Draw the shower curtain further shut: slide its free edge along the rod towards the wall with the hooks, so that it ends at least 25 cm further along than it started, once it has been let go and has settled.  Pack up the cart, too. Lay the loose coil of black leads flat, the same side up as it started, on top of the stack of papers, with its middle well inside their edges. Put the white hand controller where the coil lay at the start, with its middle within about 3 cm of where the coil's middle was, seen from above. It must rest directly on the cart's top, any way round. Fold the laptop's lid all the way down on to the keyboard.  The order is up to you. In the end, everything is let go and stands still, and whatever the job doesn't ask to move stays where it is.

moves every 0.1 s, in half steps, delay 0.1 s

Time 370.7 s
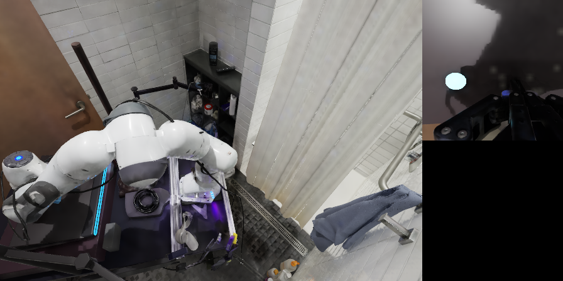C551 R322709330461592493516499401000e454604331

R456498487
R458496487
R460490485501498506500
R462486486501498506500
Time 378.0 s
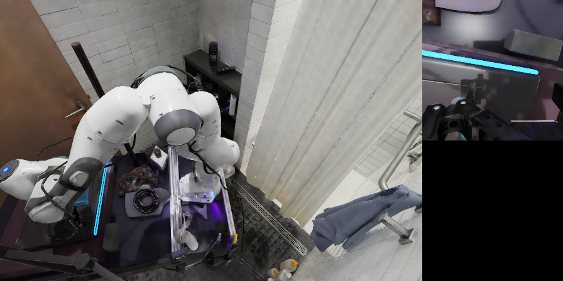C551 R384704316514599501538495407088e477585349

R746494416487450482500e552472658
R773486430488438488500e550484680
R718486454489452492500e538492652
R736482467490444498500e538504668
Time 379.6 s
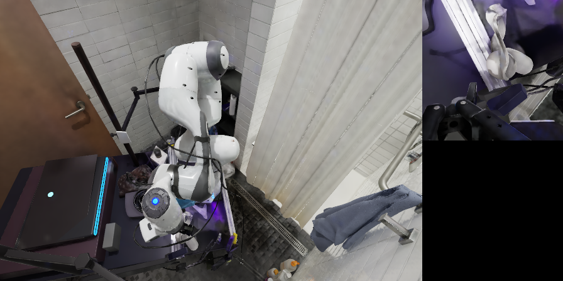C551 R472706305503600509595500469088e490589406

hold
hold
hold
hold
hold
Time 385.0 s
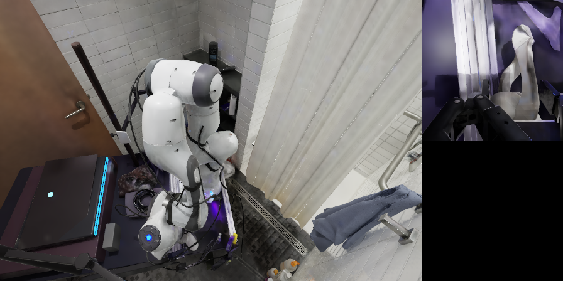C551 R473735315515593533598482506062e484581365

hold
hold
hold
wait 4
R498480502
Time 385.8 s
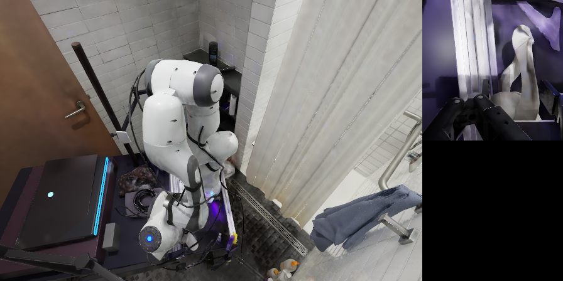C551 R473734315515593534598482505062e484581365

R498460502
R498424502498502498490
R501392496495506495490
R496374497491522494490
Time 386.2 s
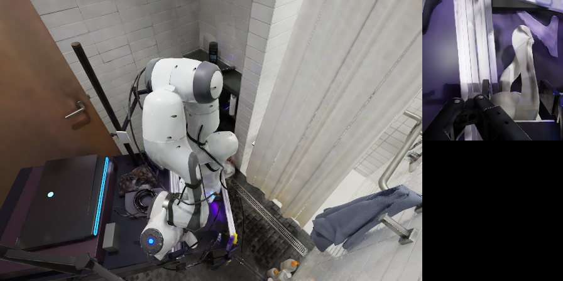C551 R472730316512592538599484506062e483581369

R493370503486536496490
R490384511486548496490
R489400517486552496490
R489414518488554496490
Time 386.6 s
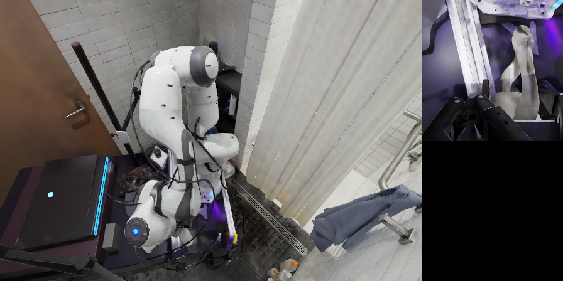C551 R470714317518592535598485488061e482584389

R489422518490556496490
R496444510490540496490
R506462503491524494490
R513478496493510493490
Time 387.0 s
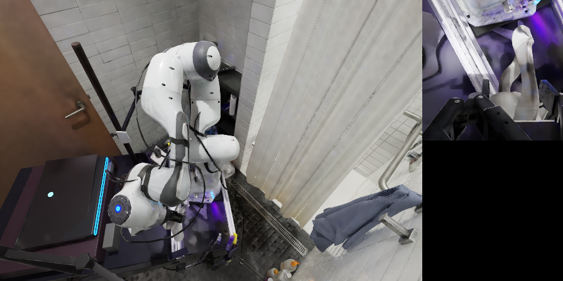C551 R467705320524593527593486466061e484588403

R517486497495504493490
R517490497495502493490
R515492494495502493490
R513492496495502493490
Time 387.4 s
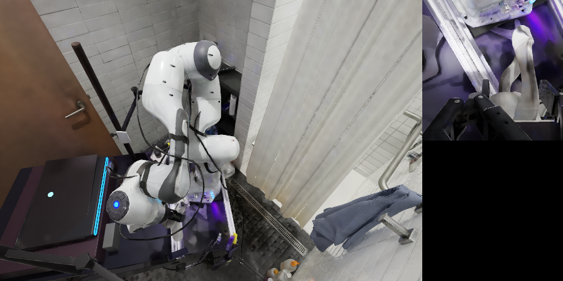C551 R467703320525593526592485463061e485589405

R509494497497502495490
R504496501
hold
hold
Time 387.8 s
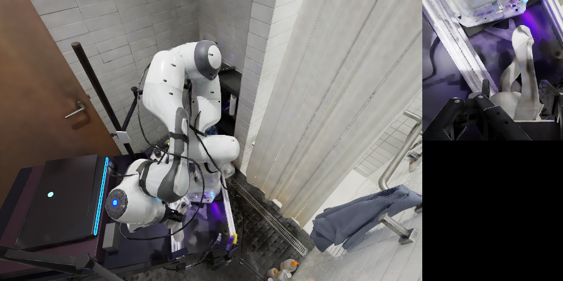C551 R468702319528593524591483462061e485590406

hold
hold
R498502502e502500500
R489502506498506500490e507502505
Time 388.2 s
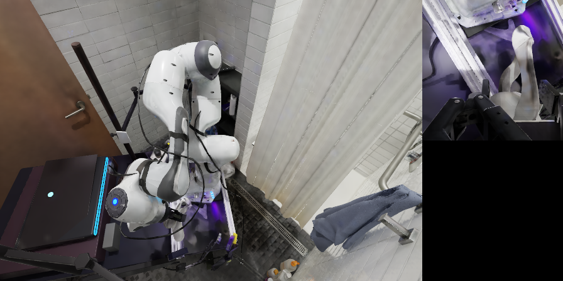C551 R468702320528593524591482462061e486590407

R477502515500516500490e517502511
R462500524500528502490e528506517
R450500534500538502490e537508524
R440500545500550502490e546512530
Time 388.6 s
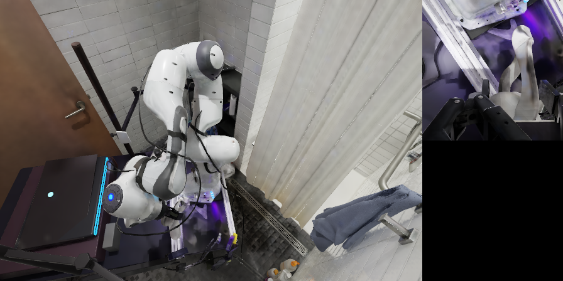C551 R465702322530593522588482456061e489590408

R434500558499560504490e557516536
R428502571499570504490e567520539
R425502587499578504490e579524539
R425504599501584506490e590526535
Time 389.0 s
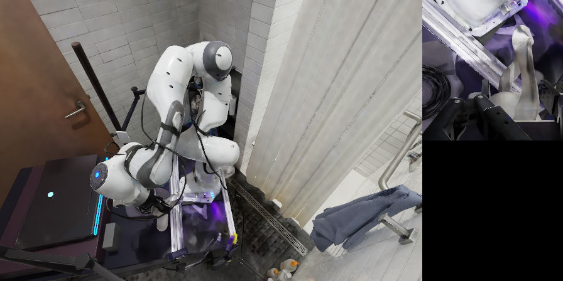C551 R455702331535593512571482432061e498591411

R429504614501590506490e601530528
R438506624503594507490e610532520
R448506633503596505490e618534509
R459508639503600505490e622534495
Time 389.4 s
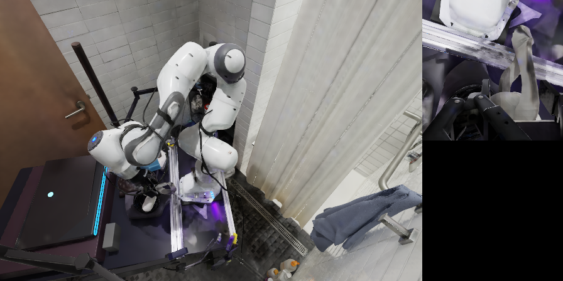C551 R445702348536593496535483408061e513594412

R473508644503602505490e626536482
R489508646503602505490e627538468
R501510646504602503490e625540453
R516510642504602503490e621540440
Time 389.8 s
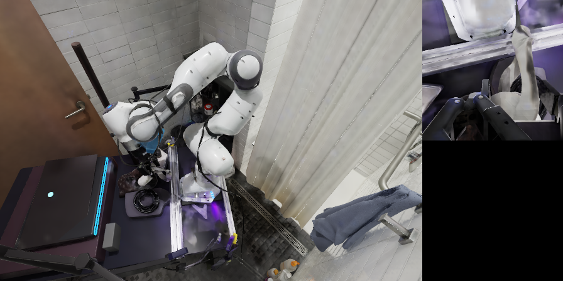C551 R441702370529594479485483403061e532597407

R527510636502602502490e613540429
R538512628502598500490e604540418
R546512617502596500490e594540410
R554512608502590500490e582538406
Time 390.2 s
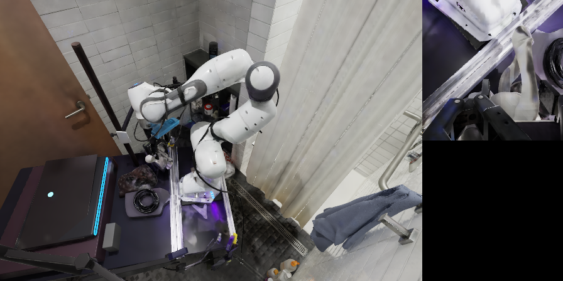C551 R445702391515593468439483422061e548602395

R557512596502586500490e570538404
R557512584502580500490e558536406
R557514572500574500490e547534410
R553514561500566500490e537532419
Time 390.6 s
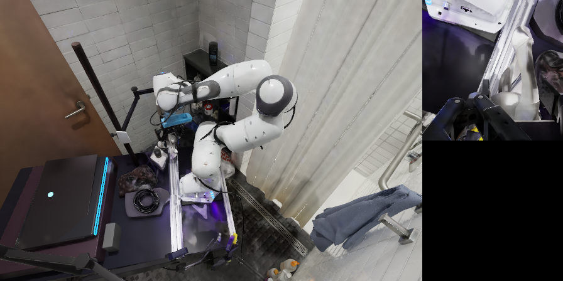C551 R455702406500593464413482455061e557606379

R547514550500556500490e529528432
R538514541502548500490e521526445
R527512531502538498490e517522460
R517512521502526498490e514518478
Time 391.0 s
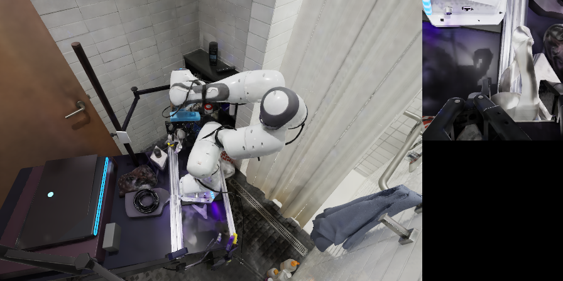C551 R463702413490593464404481480061e561608367

R506512513502516498490e511512494
R499514508502510498490
R497514506502506498490
R497514506502506498490
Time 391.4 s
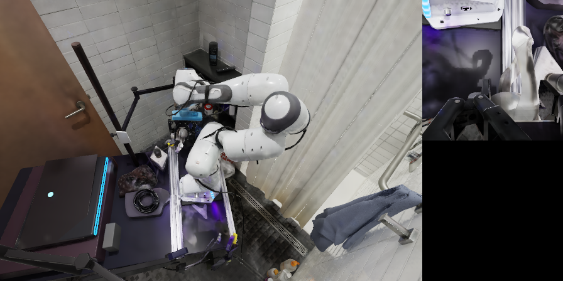C551 R464702415487593464403481487061e561610363

R497514506502506498490
R495510505
R491506503
R491502503
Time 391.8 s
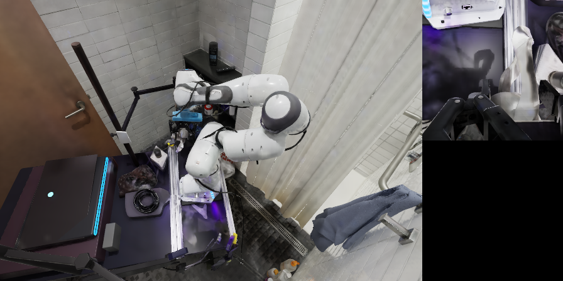C551 R465704415487593465402482489061e562610364

R494500501
hold
hold
hold
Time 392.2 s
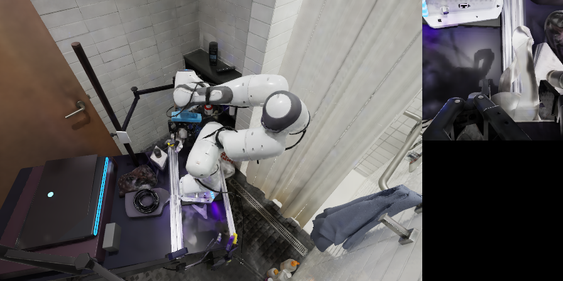C551 R464704415487593466402482489061e562611365

hold
R508528503
R515558505
R522582503
R528596500
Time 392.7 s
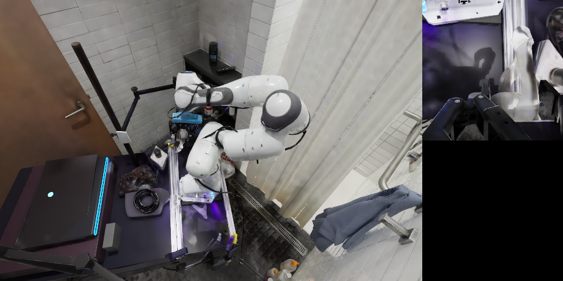C551 R464708416485593466402481490061e562610365

R532596501
R534588503501494496490e464458533
R530578503501494496490e465460539
R526566502501494496490
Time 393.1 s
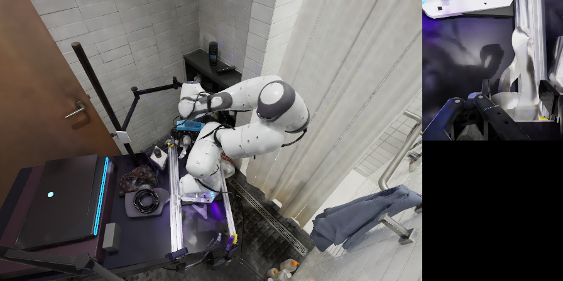C551 R467720416485593466402481491061e560608368

R518548501498494498490
R516540503498494498490
R516536503500494498490
R515534505501494496490
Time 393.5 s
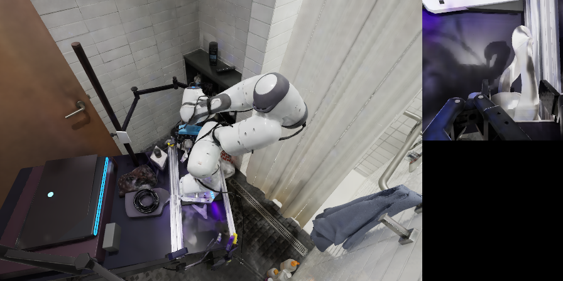C551 R468727416485593466402481492061e558605373

R515526505501494496490e486488522
R514524502501494496490e491492521
R512522504
R509522506
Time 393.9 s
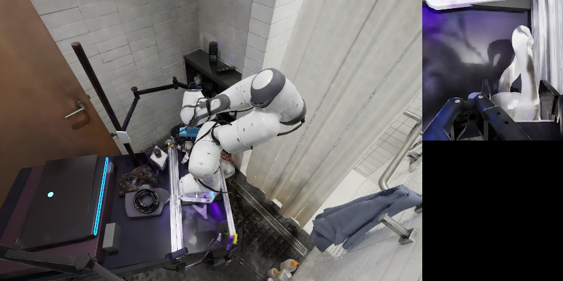C551 R469731416486593466402481490061e557604376

R511524508
R511520508
R513516508
R513510508
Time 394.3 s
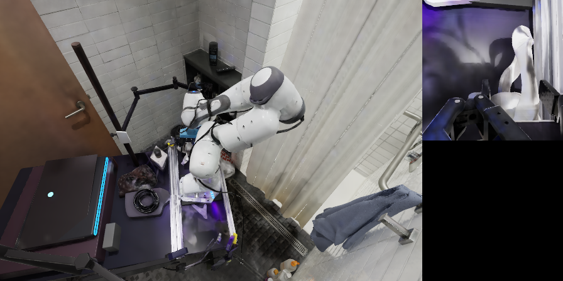C551 R469733416485593465403480490061e556604379

R513508508
R513506506
R511506506
R509506506
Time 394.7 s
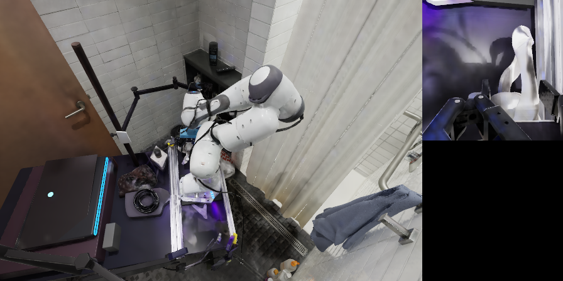C551 R469733416486593465402481490061e556604380

R508504503
R506502503
hold
hold
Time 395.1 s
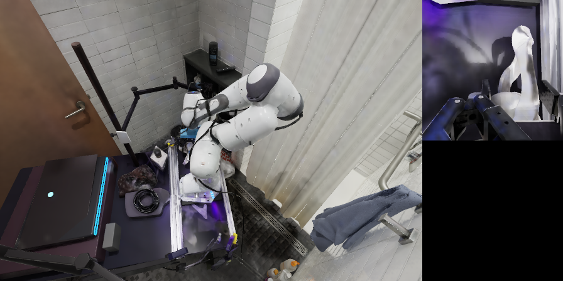C551 R471734416487593466402483490061e554602380

hold
hold
hold
hold
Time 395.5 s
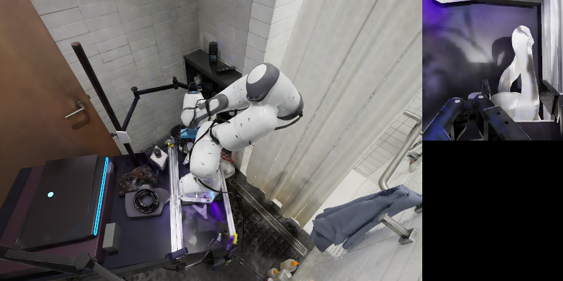C551 R471734417488593466402483489061e554602380

hold
hold
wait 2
R498498498500500502527
R498498498500500502527
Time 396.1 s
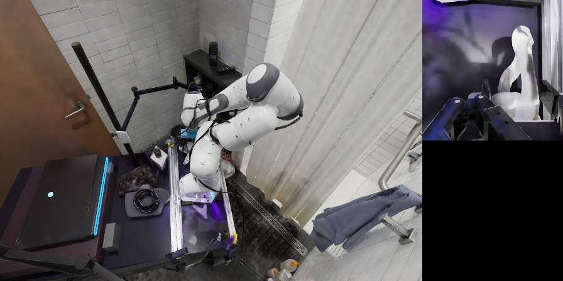C551 R471734417488593466402483489061e554602380

R498498498500500502527
R498498498500500502519
R498498498500500502510
hold
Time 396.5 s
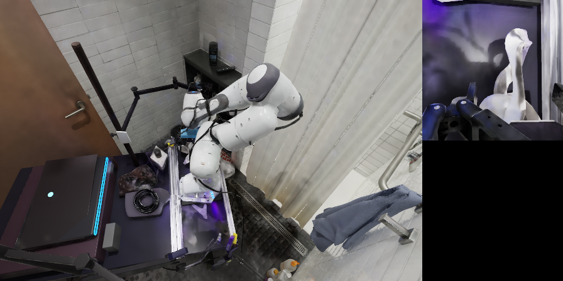C551 R470734417487593466402482488087e554602380

hold
hold
hold
hold
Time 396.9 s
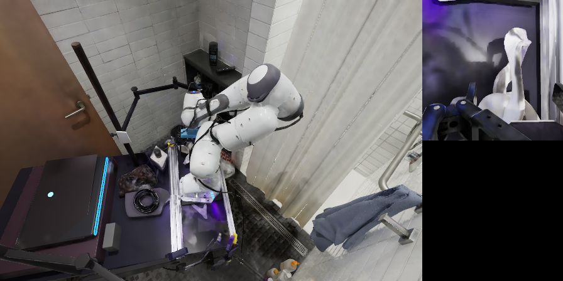C551 R470734417487593466402482488088e555603380

R501500496
R501500496
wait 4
R502470502
R502442502
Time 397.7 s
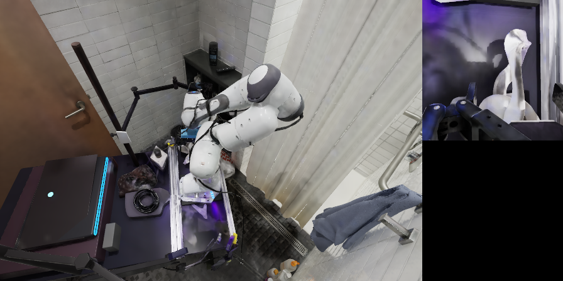C551 R470734417487593466402482488088e555603378

R496414501
R488400502
R463384492e554562452
R441372487e552562482
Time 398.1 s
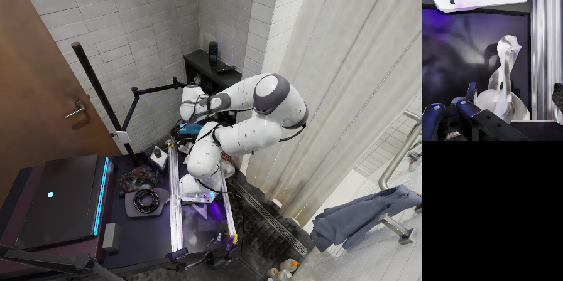C551 R470723416488593466402483487088e559606371

R449402488
R467438493
R483470495
R490484496497504495500
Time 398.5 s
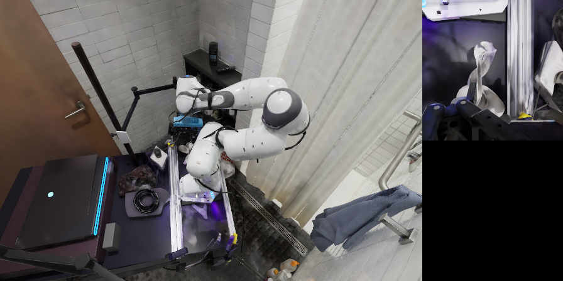C551 R464711415486593467403480487088e564612367

R492488499497504495500
R494492501497504495500
R498494502
hold
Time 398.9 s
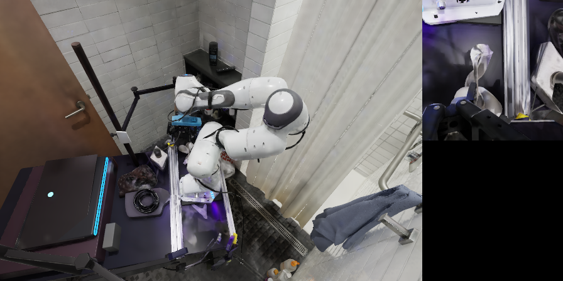C551 R463709415486593466403481488088e565614368

hold
hold
hold
hold
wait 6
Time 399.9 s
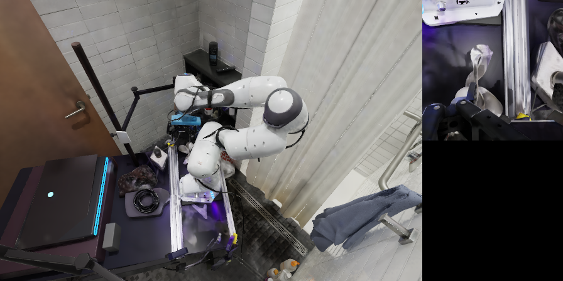C551 R463709415487593466402482489088e565613369

hold
hold
hold
hold
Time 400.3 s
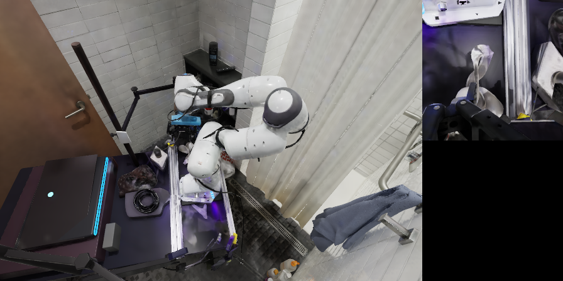C551 R463709415487593466402482489088e564613369

hold
hold
hold
hold
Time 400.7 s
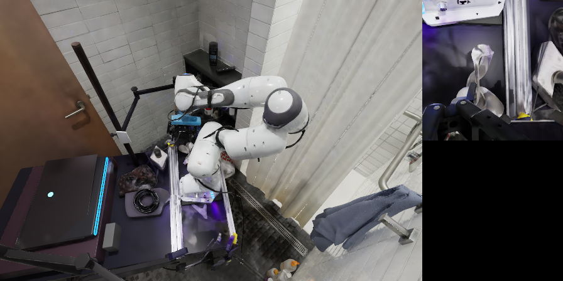C551 R463709415487593466402482490088e564613369

done
